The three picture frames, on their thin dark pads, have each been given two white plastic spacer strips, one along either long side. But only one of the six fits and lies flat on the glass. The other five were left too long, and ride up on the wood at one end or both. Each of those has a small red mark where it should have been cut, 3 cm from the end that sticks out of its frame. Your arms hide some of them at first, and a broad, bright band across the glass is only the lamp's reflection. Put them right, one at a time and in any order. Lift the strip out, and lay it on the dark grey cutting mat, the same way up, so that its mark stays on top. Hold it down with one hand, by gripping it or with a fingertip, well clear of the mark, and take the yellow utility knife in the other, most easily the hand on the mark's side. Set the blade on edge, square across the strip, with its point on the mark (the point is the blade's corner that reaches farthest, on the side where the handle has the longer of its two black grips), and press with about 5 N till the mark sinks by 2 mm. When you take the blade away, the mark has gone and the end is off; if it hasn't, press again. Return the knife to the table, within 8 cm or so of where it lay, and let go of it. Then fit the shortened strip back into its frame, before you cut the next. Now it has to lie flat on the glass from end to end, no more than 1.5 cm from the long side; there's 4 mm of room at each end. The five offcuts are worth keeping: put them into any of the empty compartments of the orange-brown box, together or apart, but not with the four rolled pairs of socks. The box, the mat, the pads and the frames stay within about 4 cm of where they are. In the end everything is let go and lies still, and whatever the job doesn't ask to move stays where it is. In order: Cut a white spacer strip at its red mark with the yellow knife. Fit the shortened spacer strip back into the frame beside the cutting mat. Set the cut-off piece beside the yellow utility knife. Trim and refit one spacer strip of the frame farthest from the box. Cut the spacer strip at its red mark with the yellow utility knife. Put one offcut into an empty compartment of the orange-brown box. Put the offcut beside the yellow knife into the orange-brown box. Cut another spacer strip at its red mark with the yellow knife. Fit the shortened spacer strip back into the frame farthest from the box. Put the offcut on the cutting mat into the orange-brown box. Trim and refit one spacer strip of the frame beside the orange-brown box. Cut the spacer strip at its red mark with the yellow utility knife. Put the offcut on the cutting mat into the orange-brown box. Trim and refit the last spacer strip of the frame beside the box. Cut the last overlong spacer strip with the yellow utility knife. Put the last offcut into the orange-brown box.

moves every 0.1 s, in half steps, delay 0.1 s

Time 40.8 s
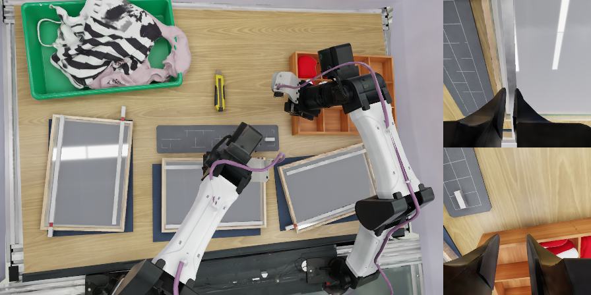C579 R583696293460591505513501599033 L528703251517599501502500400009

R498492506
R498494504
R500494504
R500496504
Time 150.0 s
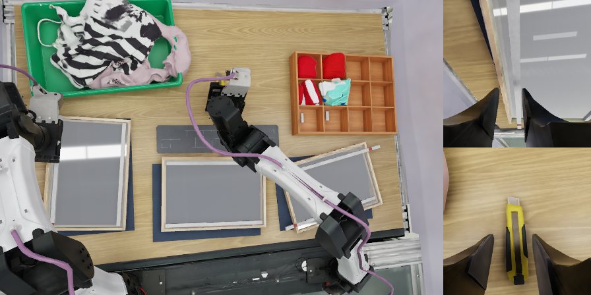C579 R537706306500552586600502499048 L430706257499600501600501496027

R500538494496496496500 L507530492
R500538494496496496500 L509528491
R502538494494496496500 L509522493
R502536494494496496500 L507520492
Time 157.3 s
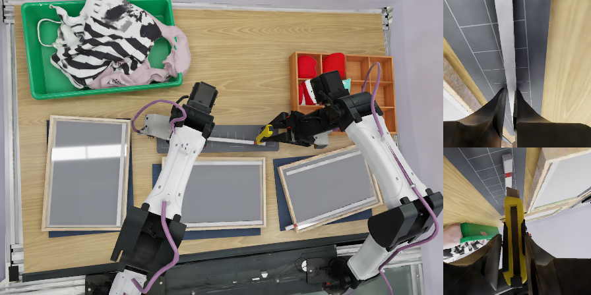C579 R565694271446581477503475403028 L521714272500600499507501600009

R502506502 L496508498
R502506502 L496506498
R502506502 L494508498
R502506502 L494508498
R502506502 L494508498
R502506502 L494508498
R502506502 L494508498
R502506502 L494508498
R502504502 L496508498
R502504502 L496508498
R502504500 L496508498
R502504498 L494508498
R502504496 L494508498
R502504496 L494508498
R500504496 L496508498
R500504498500500500490 L496508498
R500506500498500500490 L494508498
R502508502 L494508498
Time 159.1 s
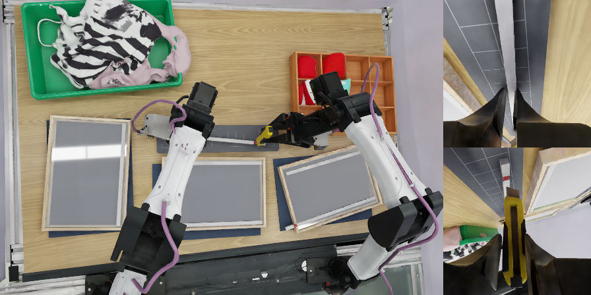C579 R565695270446581476503474403028 L521714272500600499507501600009

R500512502 L494508498
R500514502498500498490 L496508498
R500516500496498498490 L496508498
R500518502 L496508498
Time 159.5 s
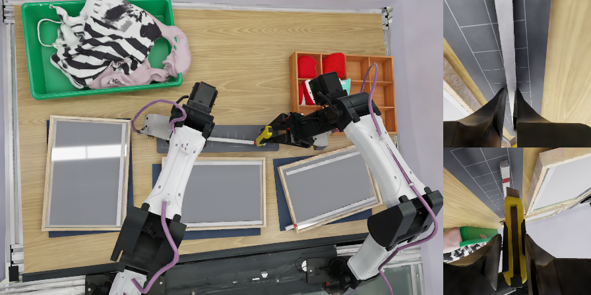C579 R565696270447581476503473404028 L521714272500600499507501600009

R502516502 L494508498
R502508502 L494508498
R502504502 L494508498
R500504502 L494508498
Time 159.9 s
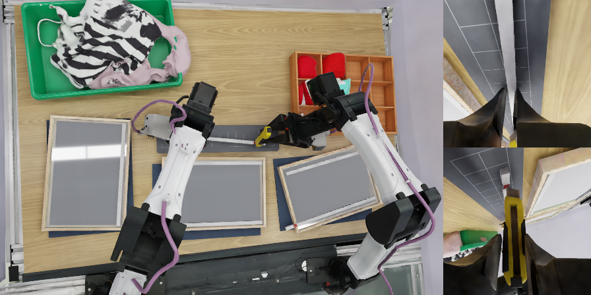C579 R565697270447581474503472404028 L521714272500600499507501600009

R500504502 L494508498
R500504502 L494508498
R502504504 L496508498
R502504504 L496508498
R502504502 L496508498
R500504502 L494508498
R500504502 L494508498
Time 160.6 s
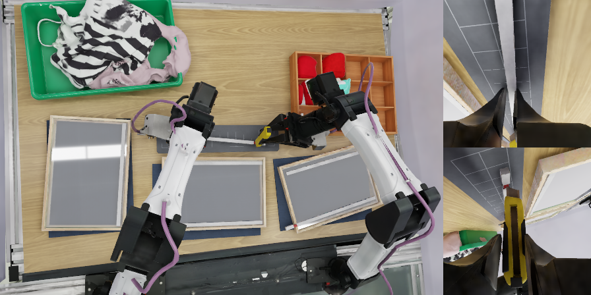C579 R565697270447581474504472404028 L521714272500600500507500600009

R502506502 L494508496
R502506502 L496508496
R502508502500502498490 L496508496
R502510502 L496506498
R502510502498500496490 L494506498
R502512502 L494508498
R502512502 L494508498
R504508502 L496508498
R506506500 L496508498
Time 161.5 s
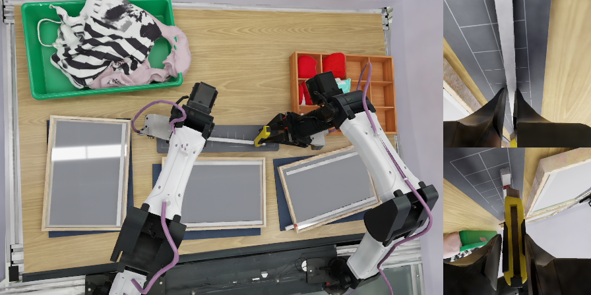C579 R564698270446580473504470405028 L521714272500600500507500600009

R508506501 L496508498
R506506500 L496508498
R506506500 L496508498
R506506500 L496508498
R506506500 L494508498
R508506501 L494508498
R506506500 L494508498
R506506500 L496508498
R506506500 L496508496
R506498500504500496490 L496508496
R504490500506500498490 L496506498
R502480500508500499490 L494508498
R500470502510500501490 L494508498
R500462502512500501490 L494508498
R500456504514500503490 L496506498
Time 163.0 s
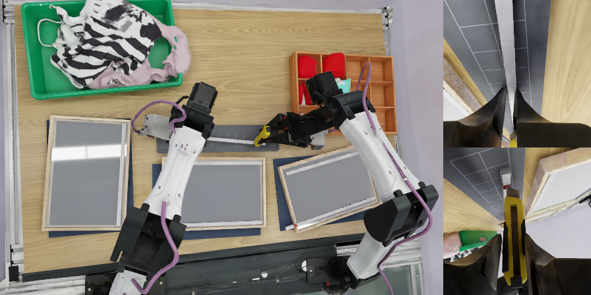C579 R564698270447580473504471404028 L521714272500600500507500600009

R498456504512500505490 L496508498
R496456502510502507490 L496508498
R492456501507502509490 L494506498
R488452499505502512490 L496508498
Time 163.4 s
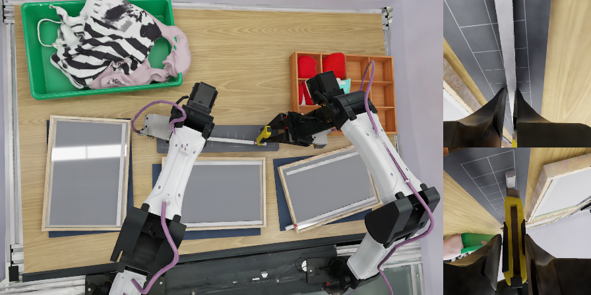C579 R566698271451584476504474403028 L521714272500600500507500600009

R486450495503502514490 L496508498
R486448495503502514490 L496506498
R484450495503502516490 L494506498
R484454493501502516490 L494508498
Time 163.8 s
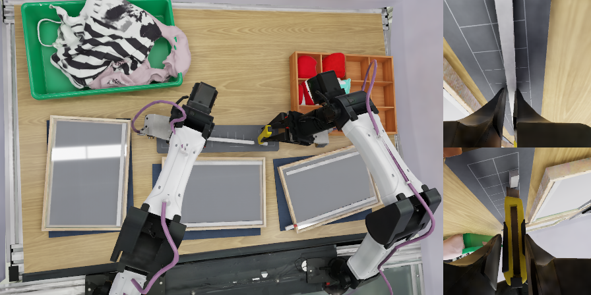C579 R566697272452585478503477403028 L521714272500600500507500600009

R484468493497502514490 L496508498
R487488491493502512490 L496508498
R490502493491500507490 L496508498
R496506496494500504490 L494508498
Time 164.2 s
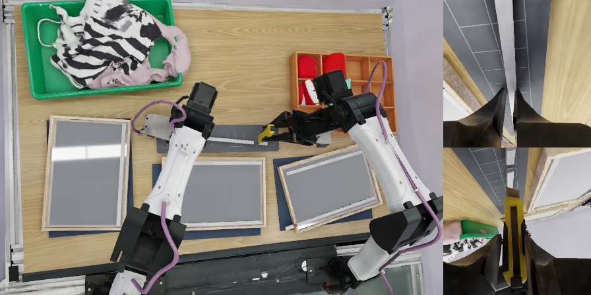C579 R565692271447583480504479402028 L521714272500600500507500600009

R498508498 L496508498
R500510500 L496508498
R500512502 L496508498
R500512502 L494508498
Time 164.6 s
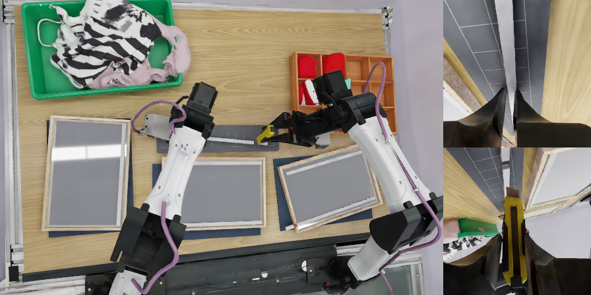C579 R564691271446581479504477403028 L521714272500600500507500600009

R500512502 L494508498
R502510502 L496508498
R502510502 L496508496
R502506502 L496506496
L494506498
L494508498
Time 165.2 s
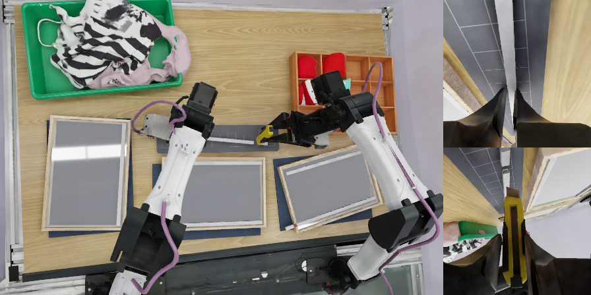C579 R564693271446581478504476403028 L521714272500600500507500600009

L494508498
R506494504 L496506498
R509488509502502500490 L496506498
R519476515504504498490 L496502498
R525466520504504496490 L496496498
R532460524515498493490 L494478498
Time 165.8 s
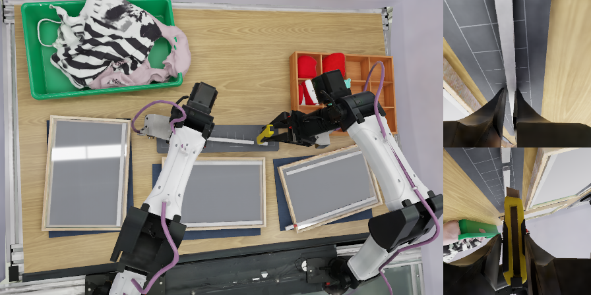C579 R564691271446581478504476403028 L521714272500600500507500600009

R536462525523490488490 L494462498
R527478516537474481490 L484440495500502504492
R517490509550460475490 L476420492500508502492
R506500506564446470490 L452410493502522500492
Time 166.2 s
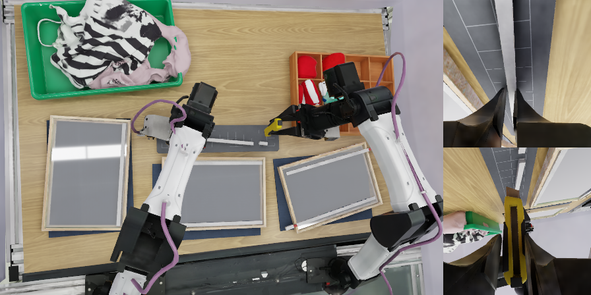C579 R568686275450585484507486401028 L521713271500600498507502600009

R495500510576434467490 L431404489504536498492
R483496513587426466490 L395412483504556496492
R479490521591424464490 L377420476504572494492
R479490537595426460490 L364440465502586494492
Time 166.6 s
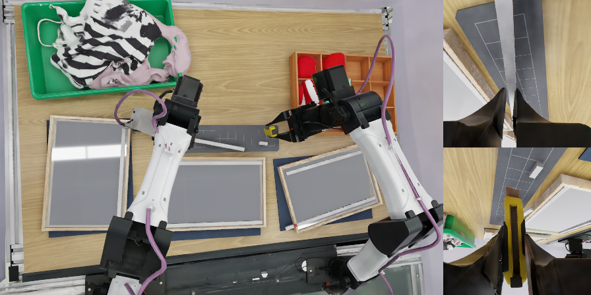C579 R567691274466594496535508407028 L510706271499600497520503598009

R478490551597428459490 L357458450498596494492
R474490564597430455490 L355468446496604494492
R469486574600430451490 L357468448496608494492
R460476589602434447490 L357466450498608494492
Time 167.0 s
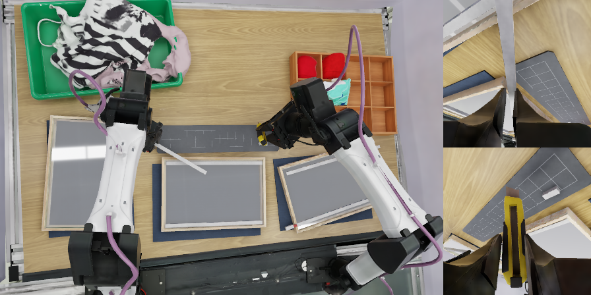C579 R563695275481596519569527433028 L487703267500600495554504584009

R455468599604438445490 L357464450498610494492
R446460615604444443490 L355464450498610494492
R439458626604450441490 L353464452498610494492
R433470636596462444490 L353464456500602496492
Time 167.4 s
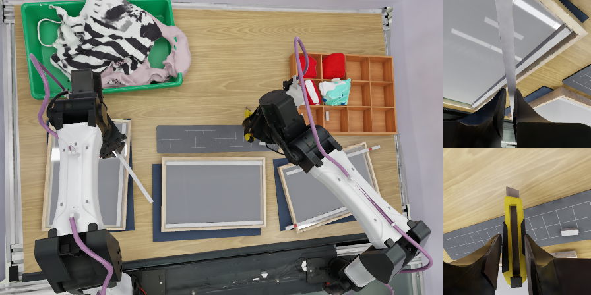C579 R554696283491586550593526473028 L465703261502600492585503553009

R428490639586470446490 L350464460500596498492
R433502632573482455490 L362470469502582500492
R438496622564490466490 L373478475502572500492
R453492599551498481490 L401492483502554500492
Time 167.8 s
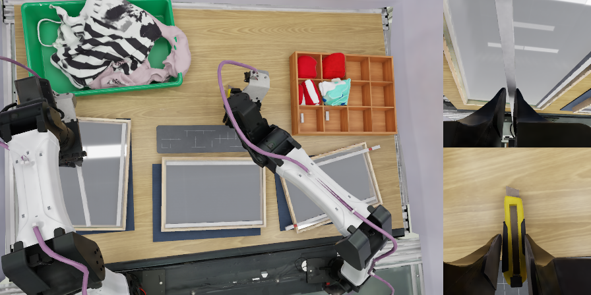C579 R544704296497570572600505498028 L443701254501600490598500518009

R462490582543502493490 L422504491500542500492
R478494559534504500490 L450516499500528500492
R485498543530506502490 L468520506502520500492
R488492535526506504490 L481514511504512502492
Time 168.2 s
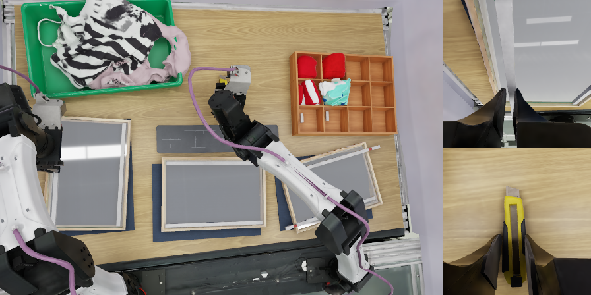C579 R540711304499562578600498502028 L433703251501599489600499501009

R492498528522506503490 L487510507504508502492
R495498522518506503490 L490508501502506502492
R497498518516506501490 L494506498
R499496514514506501490 L494502498
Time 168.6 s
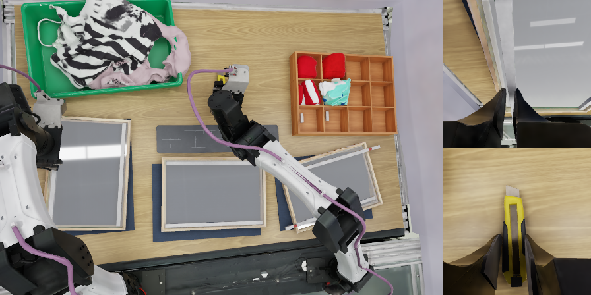C579 R538712306499559581600500502028 L432705253500600491600500498009

R499496512514506501490 L494500500
R501496512514506501515 L494500498
R501496512512506501515 L496500498
R501496510512506499515 L496500498
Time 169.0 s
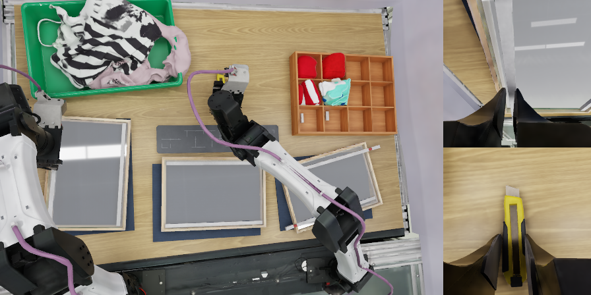C579 R538711307498557582600500502034 L431705253499600491600501498009

R501496508510506499500 L496500498
R500496506508504499500
R498496504
R498496502
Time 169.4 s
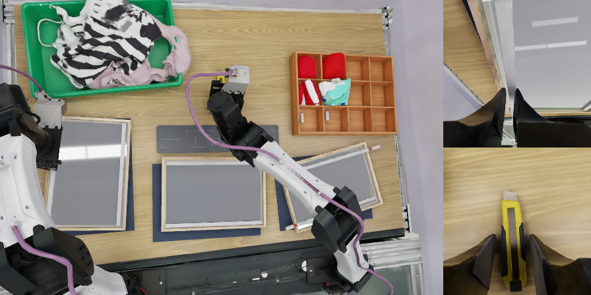C579 R538711308501554584600500499042 L431705252499600491600501496009

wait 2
R498492500
R498486500
R498470500
R498452500
R500432496498494502500
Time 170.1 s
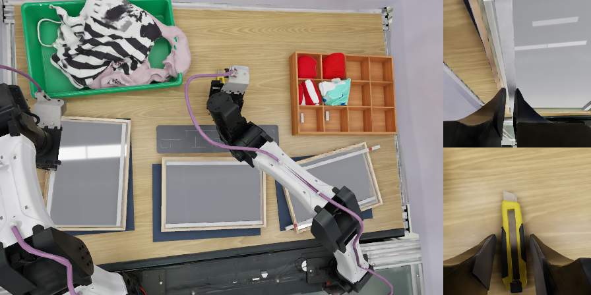C579 R539711308501553585600499499042 L431705252499600491600501496009

R503410492496490502500
R509400483492476501500
R514390475488464503500
R527398460482444503491
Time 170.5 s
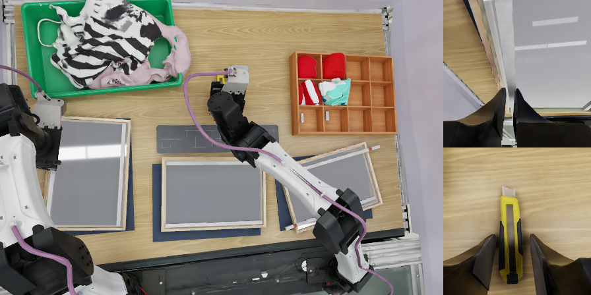C579 R539709306499557582600496504042 L431705252499600491600501496009

R536420448476428500491
R550448437468412494492
R553464431465400490500
R548472417465390486500
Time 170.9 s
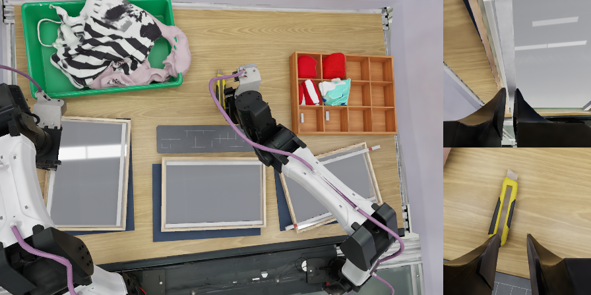C579 R545701299478567571594495534034 L431705252499600491600501496009

R543474405465384484500
R543474395467382480500
R548472391470382476500
R552468391476388476500
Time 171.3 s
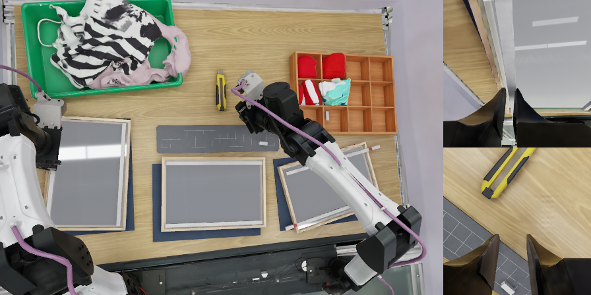C579 R554704289460581542567495574033 L431705252499600491600501496009

R555458396481394479500
R553468403485412483500
R552470413489426487500
R541474433492450495500
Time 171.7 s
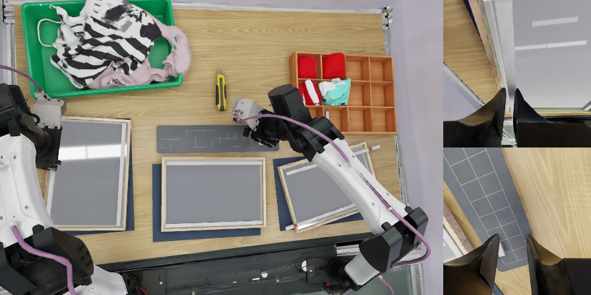C579 R561706276460591514525496597033 L431705252499600491600501496009

R534482444492466501500
R521484461494482506500
R512482477493490510500
R505472484495496512500
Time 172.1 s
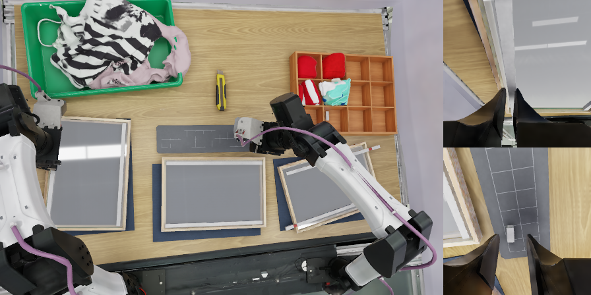C579 R566709270464593505508497600033 L431705252499600491600501496009

R501464490497498514500
R499464490497500514500
R499462492497500514500
R497460492497500514500
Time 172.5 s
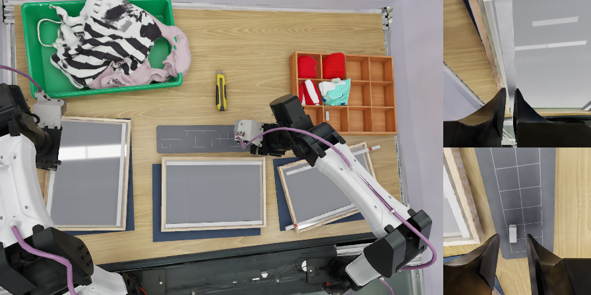C579 R566710269465593504506498600033 L431705252499600491600501496009

R496460494497500514500
R499464492497500512500
R499474492495500508500
R499490490496500504500
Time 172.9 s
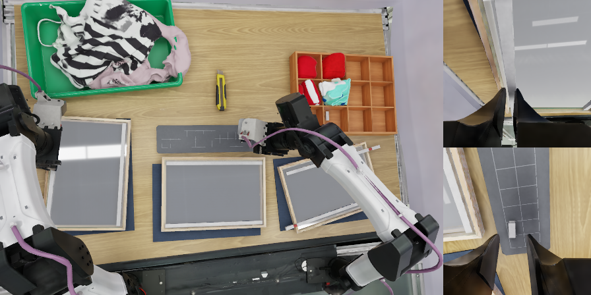C579 R566705270460592505507497600033 L431705252499600491600501496009

R499502492
R498504498
hold
hold
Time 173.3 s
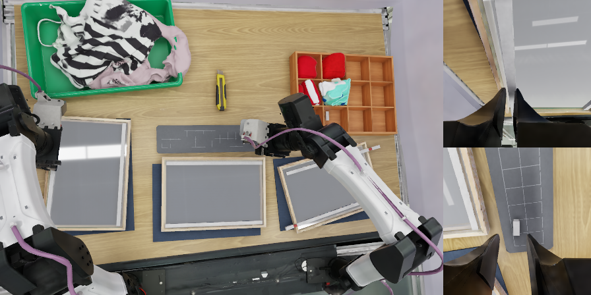C579 R566704268459591503507499600033 L431705252499600491600501496009

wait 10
R502504502
R502504502
R502504502
R502508500 L500504500
R504514500 L500510500
R502514500 L500512500
R504520498 L500518500
R508526497498502498500 L500524500
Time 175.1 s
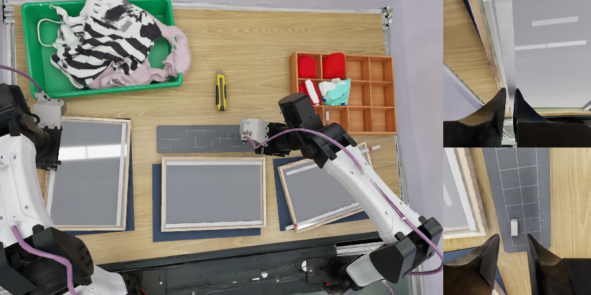C579 R566704269459591505507498600033 L431705252499600491600501496009

R510528495 L498526500
R513532493496504498500 L500524500
R513534493494504498500 L498520502
R513532493494504498500 L498516502
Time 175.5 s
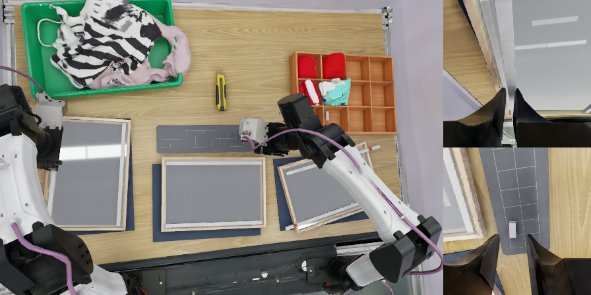C579 R566705270458591505507497600033 L431707252499600490600500496009

R513534493494504498500 L500514504
R513536491496504498500 L500514504
R513532491 L500512504
R513532491 L499510510
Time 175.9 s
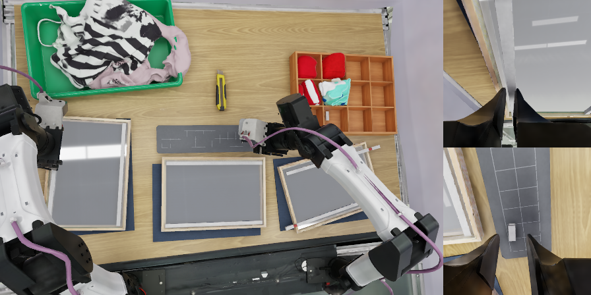C579 R566708270459591505507498600033 L431708252499600490600500496009

R510528495 L501508516
R511526493 L499506518
R511524493494502498500 L498502524
R511522491494502498500 L500496526
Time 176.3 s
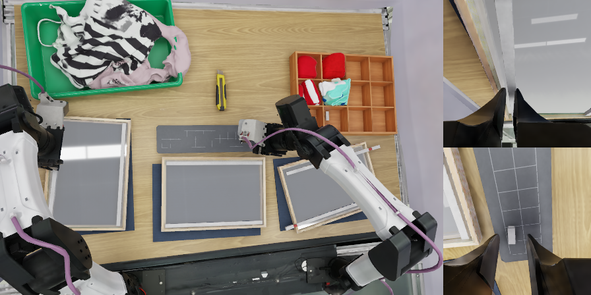C579 R566709270459591506507497600033 L431710253500599489600500496009

R511520491494502498500 L500496522
R511516491 L503496516
R511514493 L503498510504498500492
R511514493 L503500508506498500492
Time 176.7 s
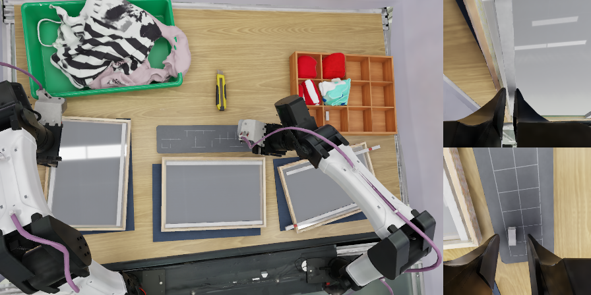C579 R566711270459591505507498600033 L430710254499599490600500497009

R507512492 L501502508508498501492
R502506494 L501504508510498501492
L503504508512500501492
L505504508512500499492
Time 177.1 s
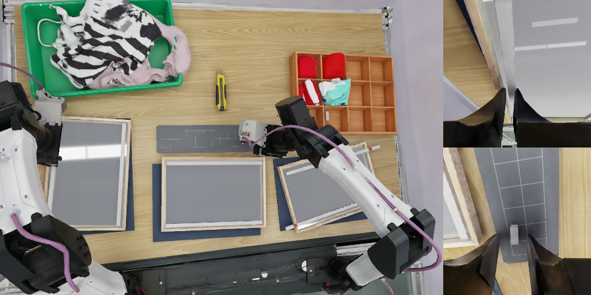C579 R568712269460592504508499600033 L430711255499600491600501497009

L503500508514500499492
L502498506516500499492
L498498506516500499492
L494496504514500501492
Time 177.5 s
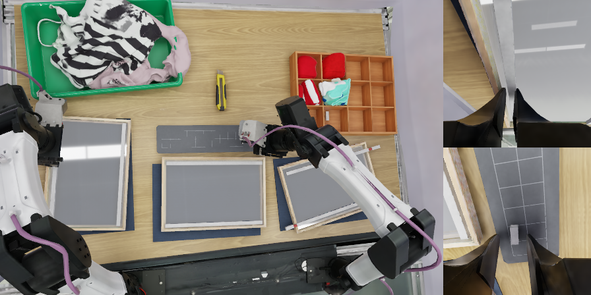C579 R568712269460592504509499600033 L430712255500600493600500497009

L494494502512502501492
L492494501510502503492
L492496501510502503492
L492496503510502503492
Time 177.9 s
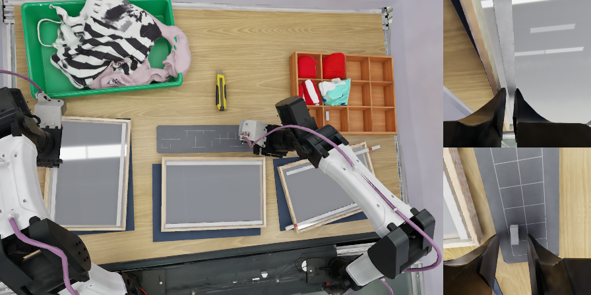C579 R568712269460592504509499600033 L430713254501600495600499498009

L492496503510502503492
L494496504510502503492
L494496504510502503492
L494496504510502503492
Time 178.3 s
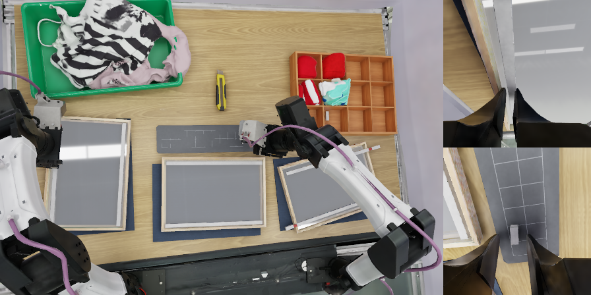C579 R568712269460592504509499600033 L430713254501600495600499498009

L496496504508502501492
L496496506508502501492
L495496508506502500492
L497496508506502500492
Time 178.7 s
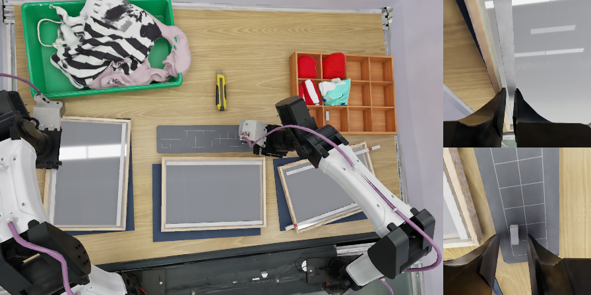C579 R568712269460592504509499600033 L429713253500600496600500498009

L497496508506502500492
L497496508506502502492
L497496508
L497496508
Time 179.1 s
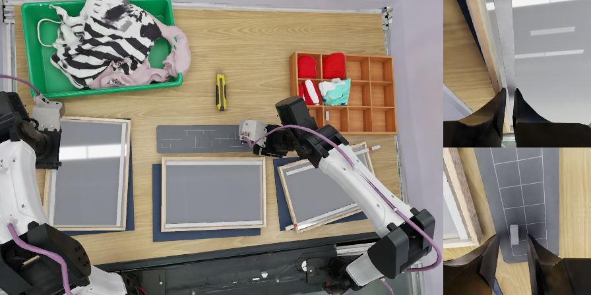C579 R568712269460592504509499600033 L429713253500600497600499498009

L497496508
L497496508
L497496508
L497496508
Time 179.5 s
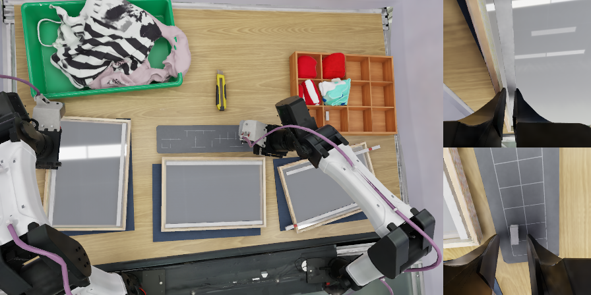C579 R568712269460592504509499600033 L429713253500600498600500497009

L500496506
L498496506
L500498506
L500498504
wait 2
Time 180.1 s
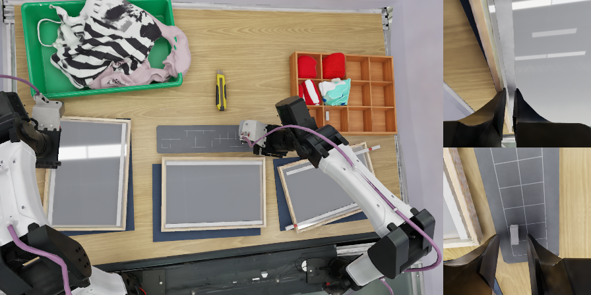C579 R568712269460592504509499600033 L429712254500600499600500497009

R500500500500500502467 L500500502500498500514
R500500500500500502467 L500500502500498500507
R500500500500500500479 L502498500500498500506
R500500500500500500493 L498498496
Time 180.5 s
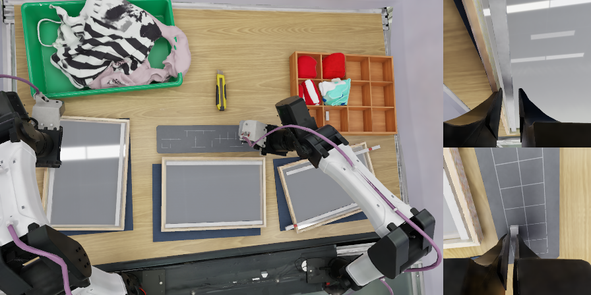C579 R567712268460591504508500600008 L429713255500600501600500497017

R500500500500500500493 L501498492
R502500502500500500493 L501498492
L501498492
L501498492
L500498494
L500498494
L500498494
L500498496
L500498496
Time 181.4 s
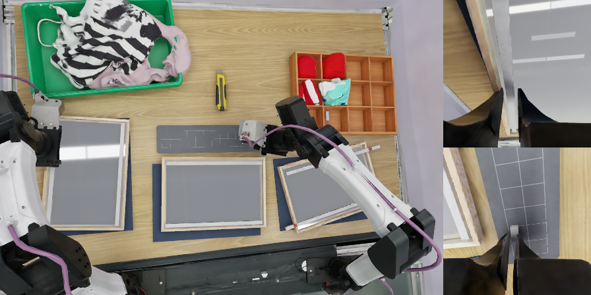C579 R567712268459591504508500600008 L429713255500600501600500497016

hold
hold
hold
R500494500 L500498500
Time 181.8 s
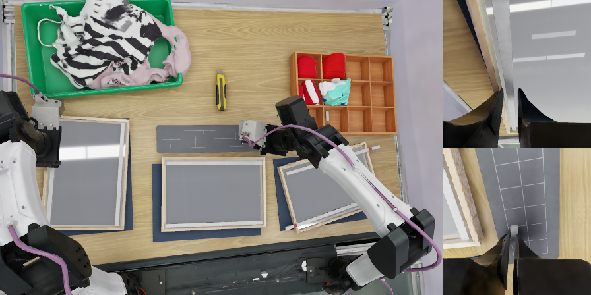C579 R567712268459591504508500600008 L429712254499600500600501497016

R500488500 L500496500
R502474502500504500493 L500486500
R506460500 L500476502
R516446505500516500493 L502458502
R526436508500528502493 L506444502
